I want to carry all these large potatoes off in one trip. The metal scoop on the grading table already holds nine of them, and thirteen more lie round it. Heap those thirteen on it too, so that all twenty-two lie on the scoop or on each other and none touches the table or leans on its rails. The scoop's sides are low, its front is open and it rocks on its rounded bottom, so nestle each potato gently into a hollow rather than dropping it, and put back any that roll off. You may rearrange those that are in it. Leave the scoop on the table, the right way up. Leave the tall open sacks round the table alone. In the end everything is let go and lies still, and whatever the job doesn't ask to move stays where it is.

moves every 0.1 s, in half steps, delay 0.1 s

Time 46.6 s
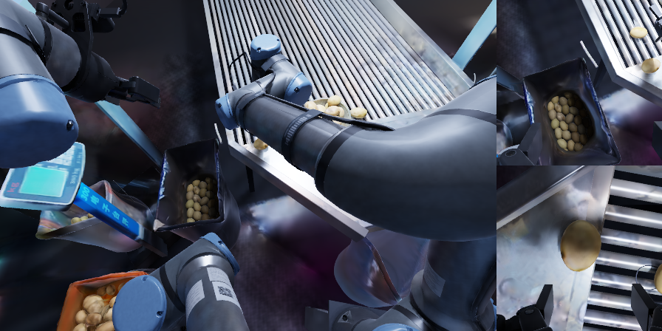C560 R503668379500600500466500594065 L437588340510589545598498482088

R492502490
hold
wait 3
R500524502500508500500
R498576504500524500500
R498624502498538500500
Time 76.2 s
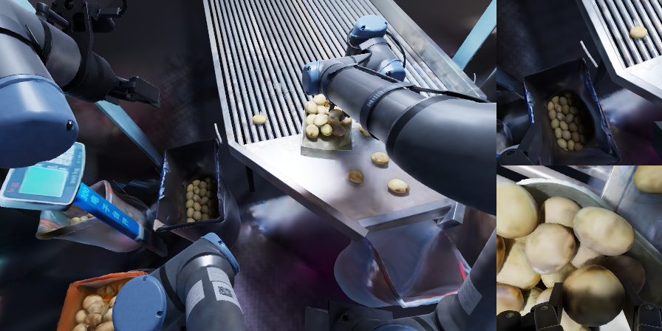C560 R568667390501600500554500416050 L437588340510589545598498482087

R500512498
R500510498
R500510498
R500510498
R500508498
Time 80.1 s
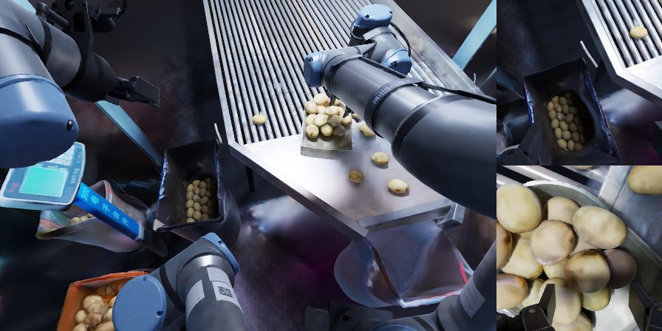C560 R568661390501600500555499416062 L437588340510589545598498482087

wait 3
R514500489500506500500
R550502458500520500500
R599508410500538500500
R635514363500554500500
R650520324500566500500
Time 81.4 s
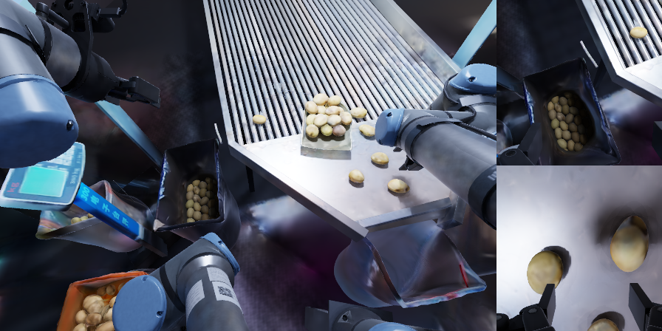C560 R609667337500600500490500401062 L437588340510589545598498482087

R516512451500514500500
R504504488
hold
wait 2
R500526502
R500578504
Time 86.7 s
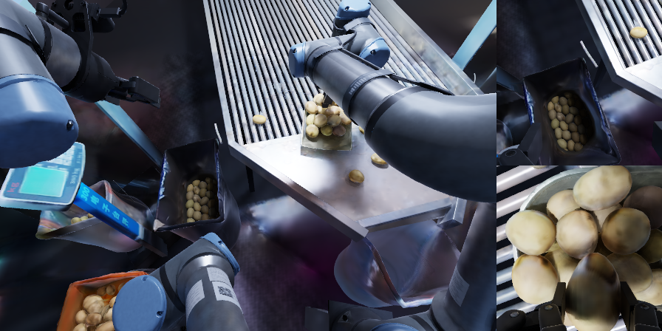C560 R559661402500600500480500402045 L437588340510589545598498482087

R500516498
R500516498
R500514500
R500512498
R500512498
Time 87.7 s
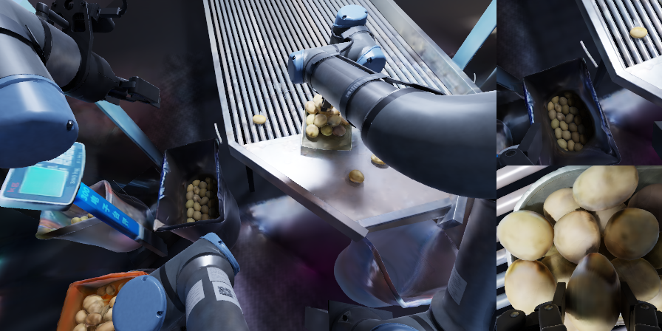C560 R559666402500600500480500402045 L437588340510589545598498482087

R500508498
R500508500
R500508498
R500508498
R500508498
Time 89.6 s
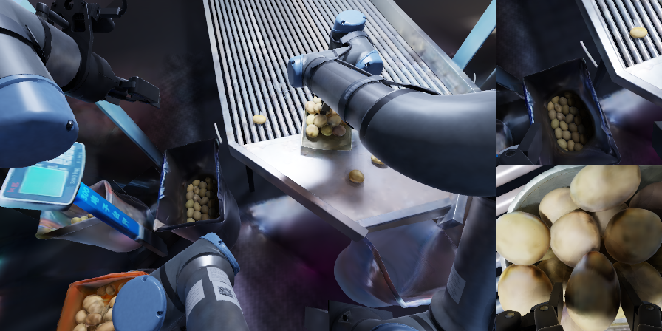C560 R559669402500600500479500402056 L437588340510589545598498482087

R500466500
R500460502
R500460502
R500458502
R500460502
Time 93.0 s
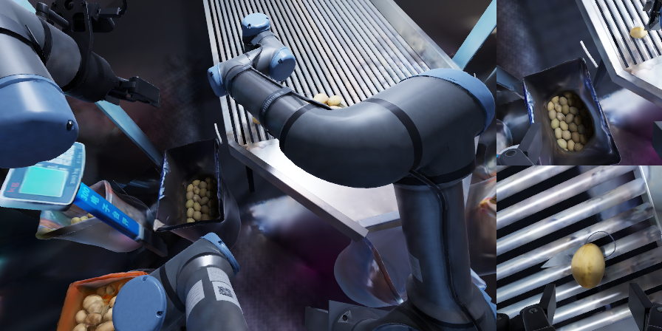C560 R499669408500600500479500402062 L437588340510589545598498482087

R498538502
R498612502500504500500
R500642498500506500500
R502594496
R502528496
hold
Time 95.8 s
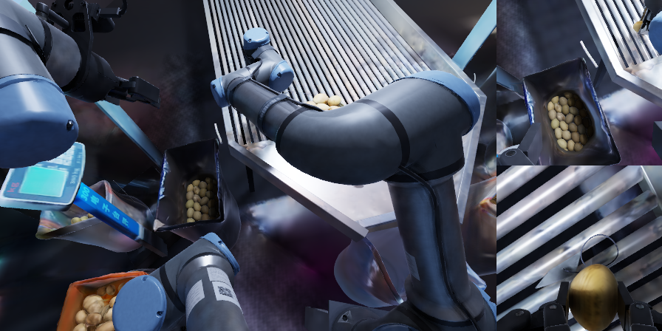C560 R499678407501600500461500408039 L437588340510589545598498482087

R616468456500552500490
R642464439500564500490
R655462422502570500490
R659468408502574500490
R654472396500574500490
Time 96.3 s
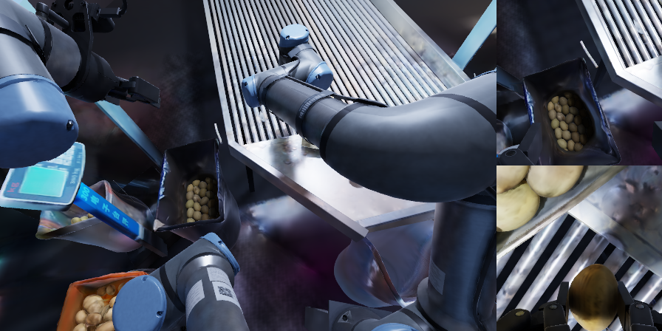C560 R527671395501600500425500433039 L437588340510589545598498482087

R640478397500570500490
R618484401500560500490
R589492421500546500490
R556496448500530500490
R525500477500514500490
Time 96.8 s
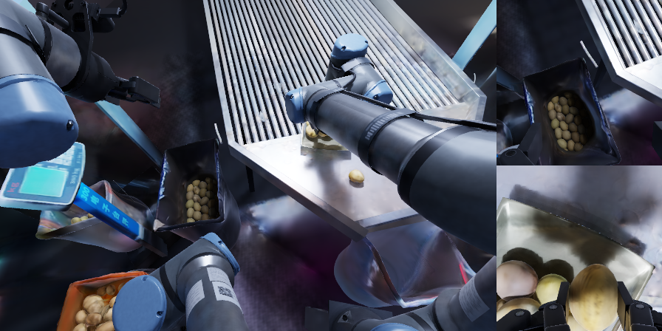C560 R555667374501600500403501475039 L437588340510589545598498482087

R506500494
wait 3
R504510500
R504518498
R504524498
R504524498
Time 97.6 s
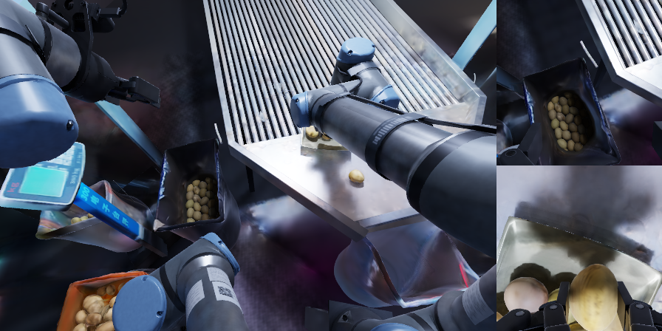C560 R557668372501600500402501479039 L437588340510589545598498482087

R504520500
R502518500
R500516498
R500516498
R500516498
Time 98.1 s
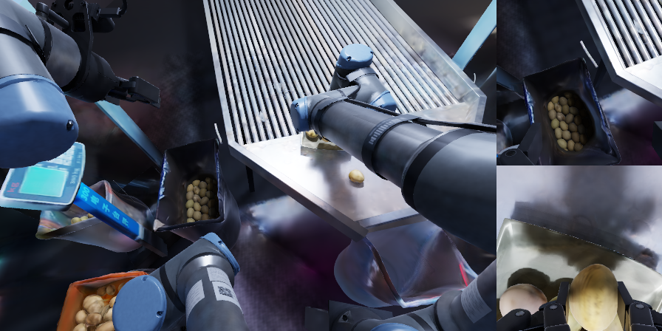C560 R557672372501600500402501479039 L437588340510589545598498482087

R500514500
R500514500
R500512500
R500512498
R500510498
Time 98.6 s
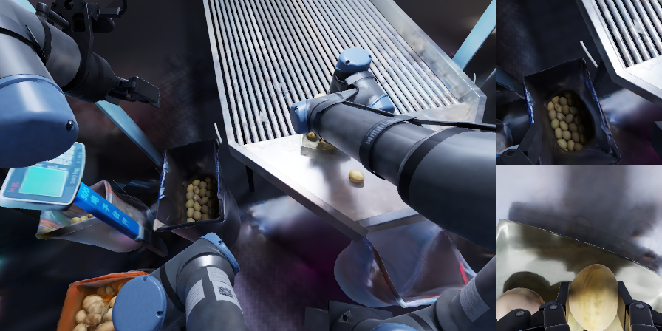C560 R557674372501600500402501479039 L437588340510589545598498482087

R500510498
R500510500
R500510500
R500510500
R500508498
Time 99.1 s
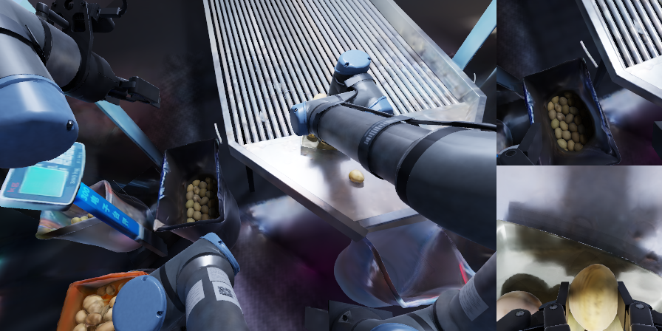C560 R557675372501600500402501479039 L437588340510589545598498482087

R500508498
R500508498
R500510500
R500510500
R500510500
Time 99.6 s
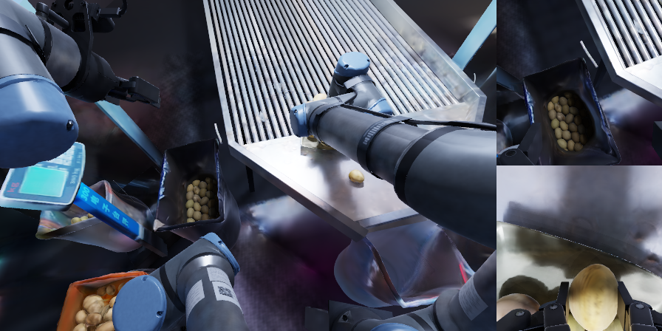C560 R557677372501600500402501479039 L437588340510589545598498482087

R500508498
R500506498
R500504500
hold
hold
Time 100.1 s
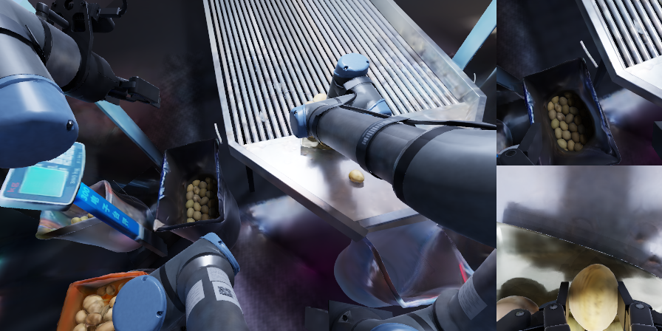C560 R557678372501600500402501479039 L437588340510589545598498482087

hold
hold
R500500500500500500529
R500500500500500500529
R500488500500500500529
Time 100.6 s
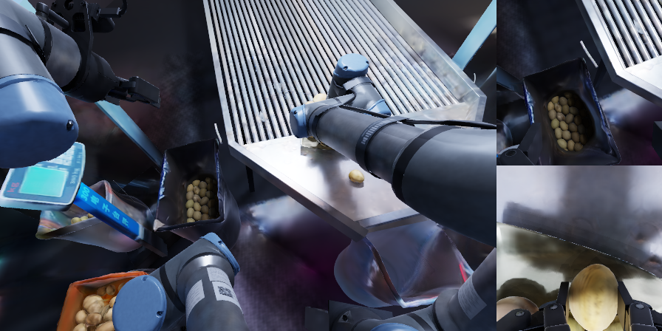C560 R557678372501600500402501479043 L437588340510589545598498482087

R500476500500500500522
R500466500500500500509
R500462500
R500464500500516500500
R500464500502532500500
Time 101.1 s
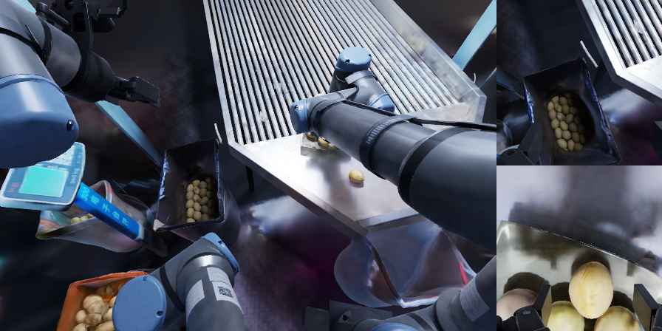C560 R557673371501600499402501479068 L437588340510589545598498482087

R500464502502546500500
R500462500502546500500
R498476500500528500500
R498488500500512502500
R498496502
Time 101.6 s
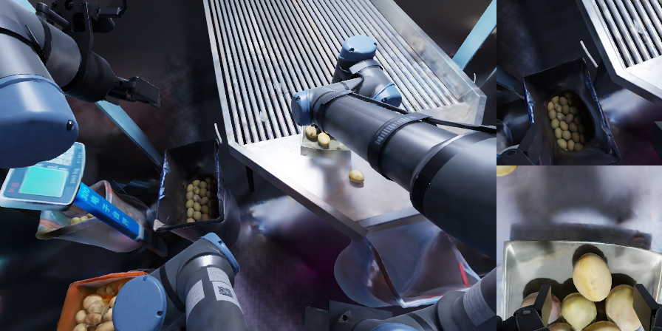C560 R558666371501600499400501507068 L437588340510589545598498482087

R498498500
hold
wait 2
R511500486500508500500
R542498450500526500500
R578498401500550500500
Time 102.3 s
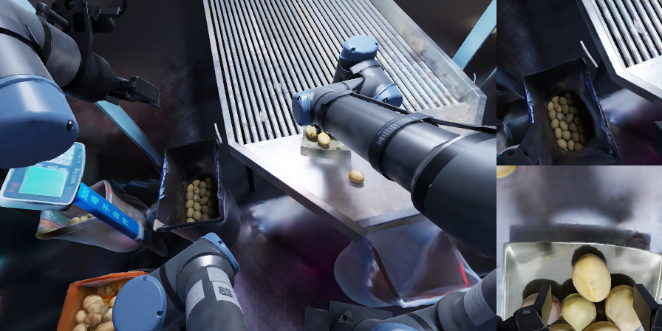C560 R559666370500600499401500510068 L437588340510589545598498482087

R601500364500566500500
R602506348500572500500
R585510361500564500500
R556508402502544500500
R524504455502520500500
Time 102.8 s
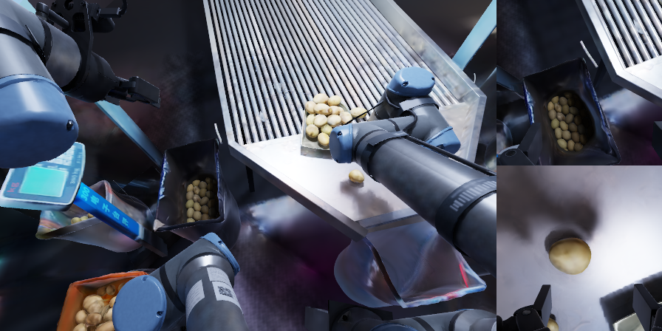C560 R579667341500600499417500555068 L437588340510589545598498482087

R506500490
hold
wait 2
R500524502
R500576504
R500624500498502500500
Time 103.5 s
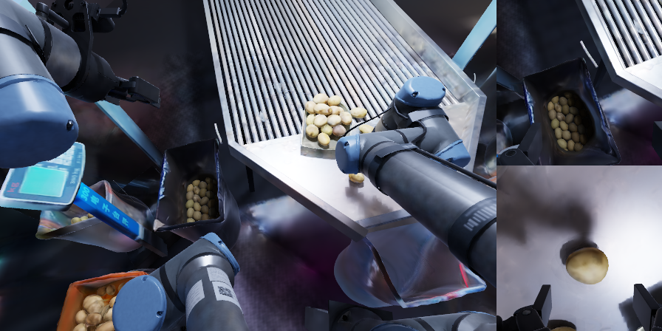C560 R580670338500600500420500560068 L437588340510589545598498482087

R500614496
R500562494
R500518498
hold
hold
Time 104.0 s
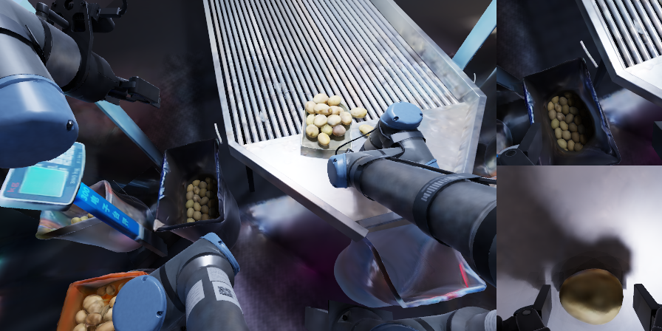C560 R580686337500600499420500560068 L437588340510589545598498482087

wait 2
R500500500500500500460
R500500500500500500460
R500498500500500500460
R500498500500500500460
R500486500500500500460
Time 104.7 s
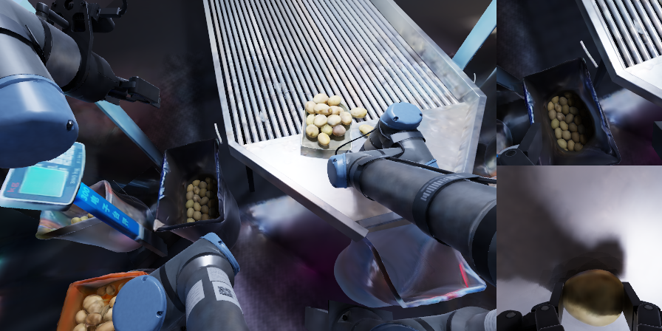C560 R580687337500600499420500560049 L437588340510589545598498482087

R500476500500500500460
R500466500502500500460
R500466500
R500464502500518500490
R500466502500534500490
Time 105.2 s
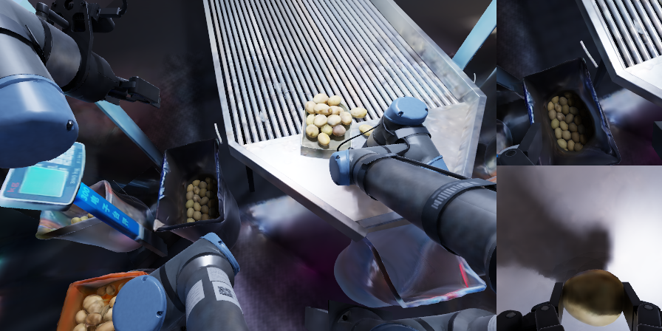C560 R580681337500600500421500561049 L437588340510589545598498482087

R500478502500530500490
R500490500500512500490
hold
hold
hold
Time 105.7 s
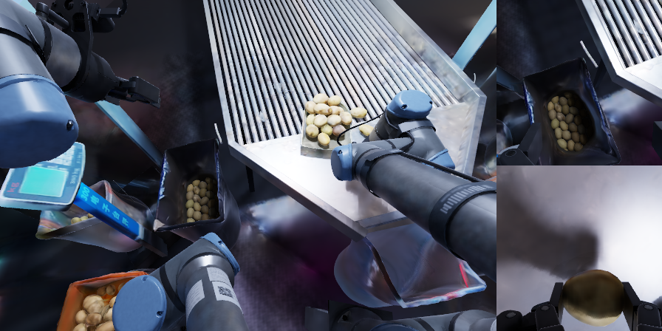C560 R581677337500600499430500572049 L437588340510589545598498482087

hold
R487494517
R448480564500506500490
R396462620500514500490
R350450654500520500490
R328446653500520500490
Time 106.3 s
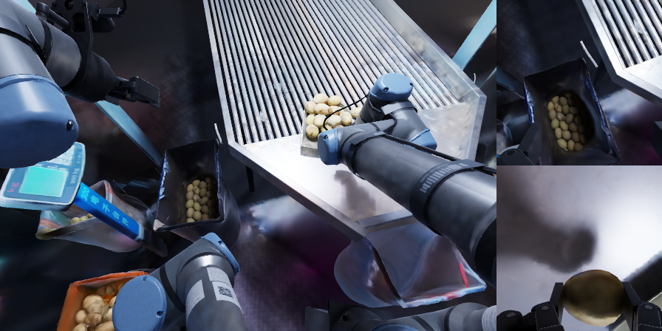C560 R565672355500600499435500576049 L437588340510589545598498482087

R337454624500518500490
R383468580500514500490
R443488534500506500490
R484498509
R500502498
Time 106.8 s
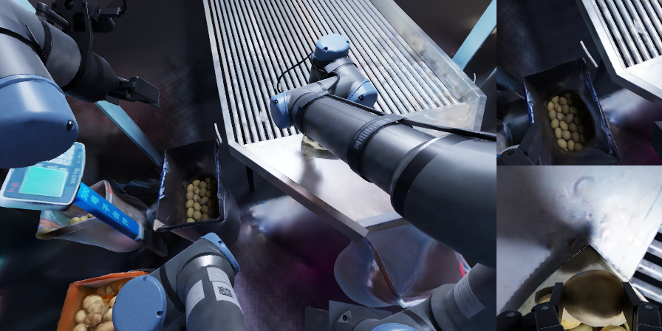C560 R542665372500600500442500582049 L437588340510589545598498482087

hold
hold
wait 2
R500508500
R500516500
R500522500
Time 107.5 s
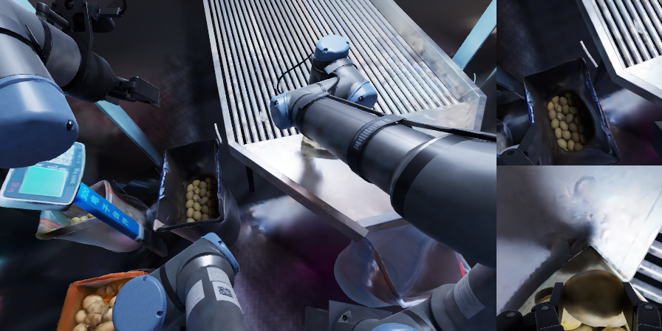C560 R542666372500600500442500581049 L437588340510589545598498482087

R500522498
R500518498
R500516498
R500514500
R500514500
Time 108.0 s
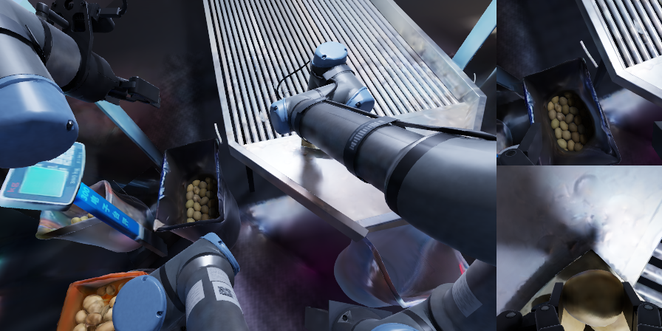C560 R542670372500600500442500581049 L437588340510589545598498482087

R500514500
R500514500
R500512500
R500512500
R500510498
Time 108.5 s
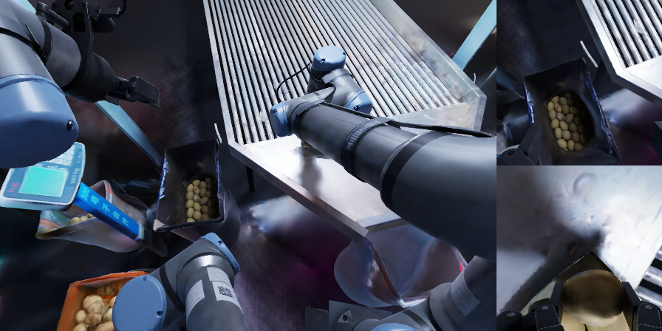C560 R542672372500600500442500581049 L437588340510589545598498482087

R500510498
R500508498
R502508500
R502508500
R500508500
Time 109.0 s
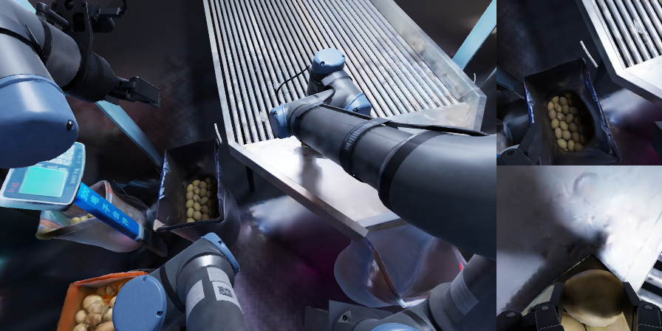C560 R542674372500600500442500581049 L437588340510589545598498482087

R500508500
R502508500
R502508500
R502508500
R502508500
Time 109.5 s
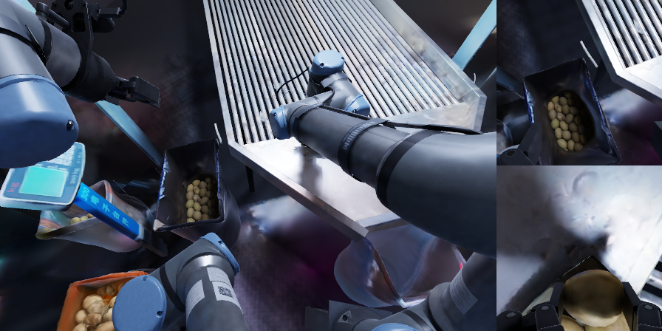C560 R542675372500600500442500581049 L437588340510589545598498482087

R502508498
R502506498
R502504500
hold
hold
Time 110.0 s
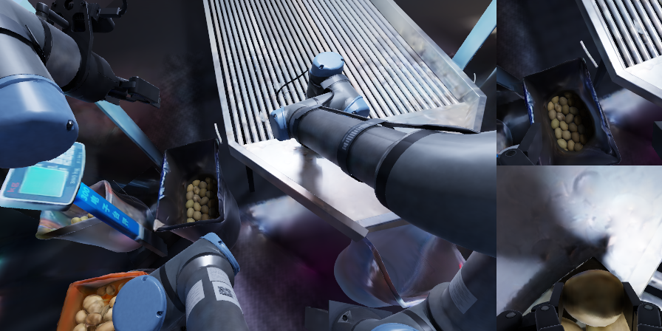C560 R542676372500600500442500581049 L437588340510589545598498482087

hold
hold
R500500500500500500533
R500500500500500500533
R500488500500500500533
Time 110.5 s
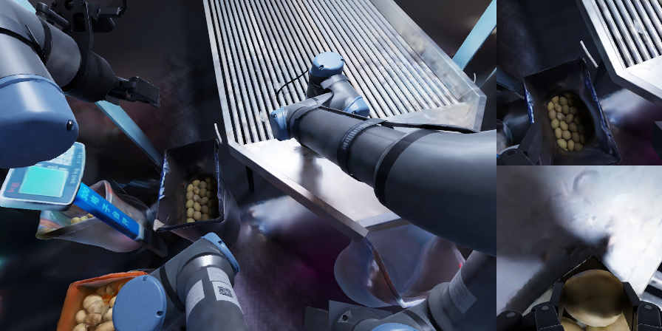C560 R542676372500600500442500581053 L437588340510589545598498482087

R500476500500500500525
R500466500500500500513
R500464500
R500464500
R500462500
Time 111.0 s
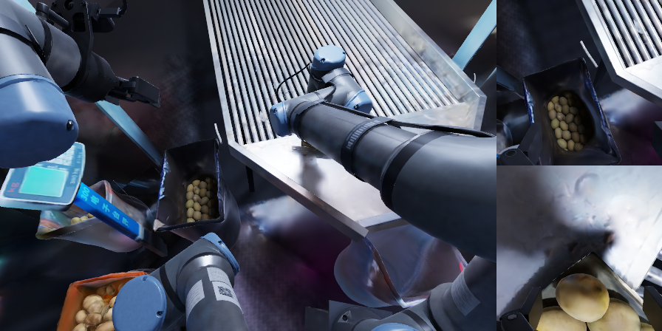C560 R542671372500600499442501581082 L437588340510589545598498482087

R498462502
R498464502
R498476502
R500488500
R500496500
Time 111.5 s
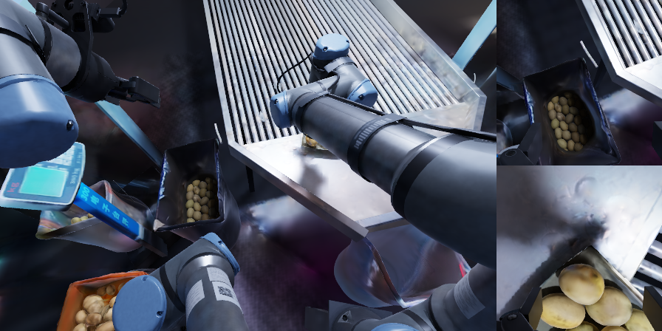C560 R542665372500600499442501581082 L437588340510589545598498482087

R500496500
R500496500
R500496500
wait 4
R506500500
R526502499500496500500
R554504496500488500500
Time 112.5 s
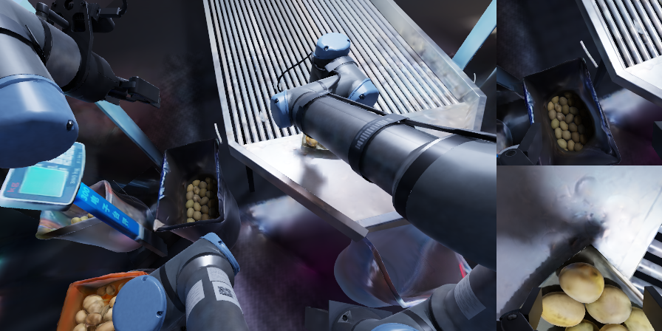C560 R543664372500600500442500581082 L437588340510589545598498482087

R584506493500482500500
R606506488500478500500
R623508481500474500500
R633508473500470500500
R637510467500468500500
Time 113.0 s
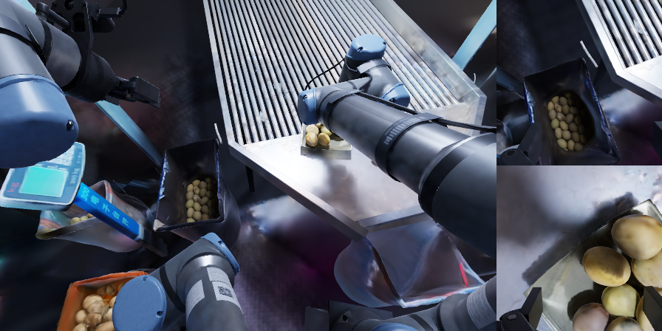C560 R565666369500600499429500571082 L437588340510589545598498482087

R637508461500470500500
R632510455500470500500
R622508453500472500500
R606508454500474500500
R589506459500478500500
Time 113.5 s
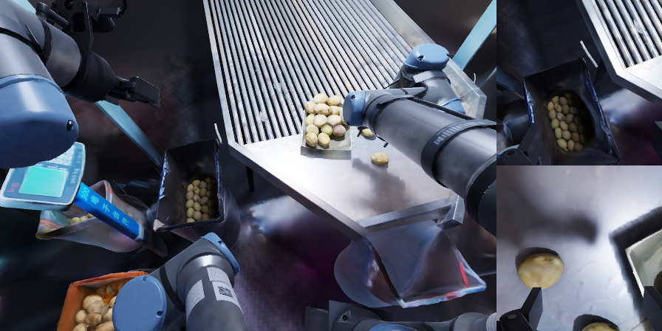C560 R594668360500600499415500552082 L437588340510589545598498482087

R567506465500484500500
R541504478500490500500
R518502489
R504500498
hold
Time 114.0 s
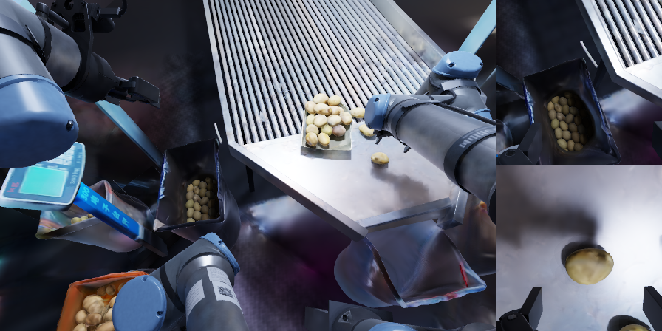C560 R606668354500600499410500544082 L437588340510589545598498482087

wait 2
R500524502500492500500
R500576504500476500500
R498624502500462500500
R498618496500464500500
R498564496500480500500
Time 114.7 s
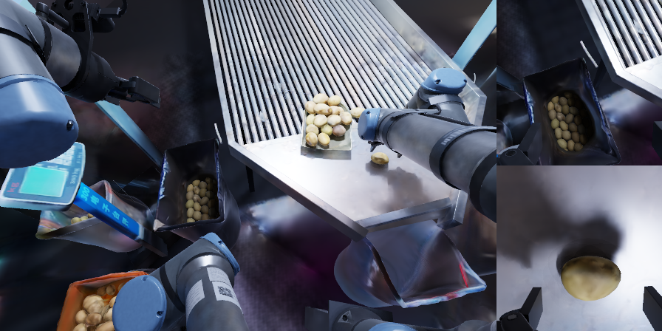C560 R606682355500600500404500529082 L437588340510589545598498482087

R500520496498494500500
R500502498
hold
hold
hold
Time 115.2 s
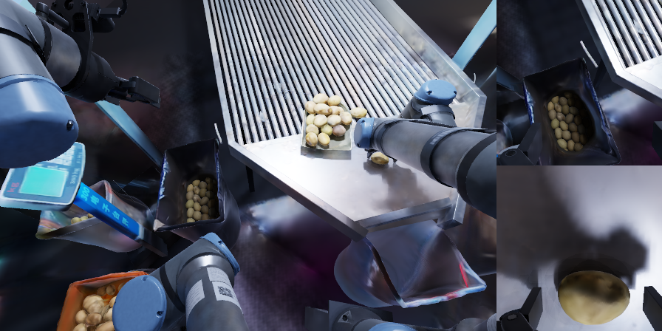C560 R606687354500600499403500524082 L437588340510589545598498482087

R500502502500500498460
R500502500500500500460
R498500500500500500460
R498500500500500500460
R500500500500500500460
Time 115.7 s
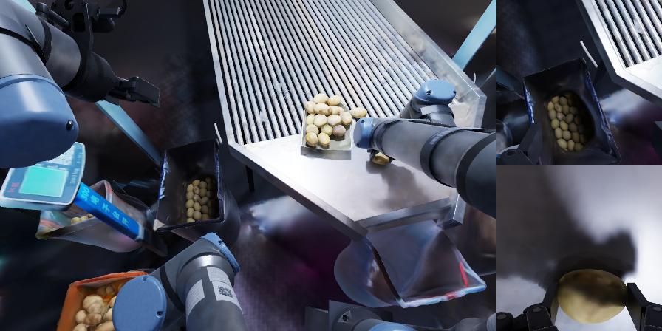C560 R606687355500600500403500524058 L437588340510589545598498482087

R500500500500500500460
R500488500500500500460
R500476500
R500464500
R500462502
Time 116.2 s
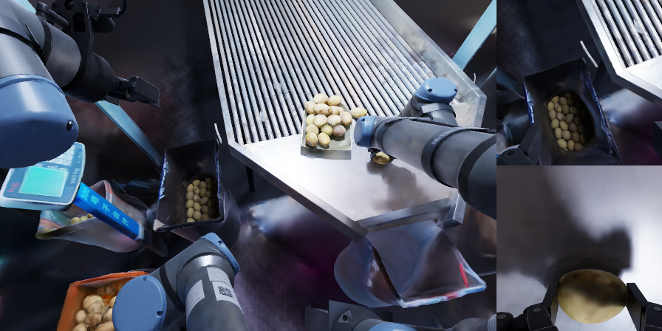C560 R605685354500600499403500524058 L437588340510589545598498482087

R500464502
R500464502
R500476502
R500486502
R500496502
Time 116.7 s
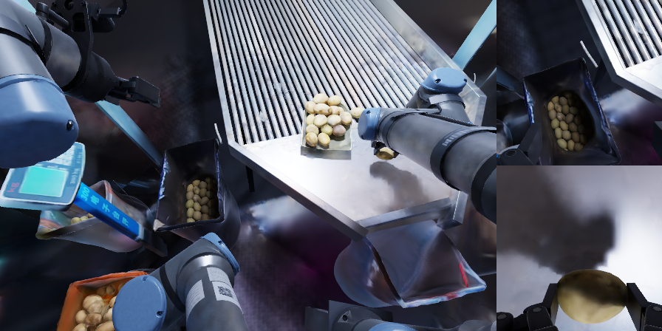C560 R605679354500600499403500524058 L437588340510589545598498482087

R500496502
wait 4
R463490523500482500490
R380466569500446500490
R300442602500414500490
R307446585500420500490
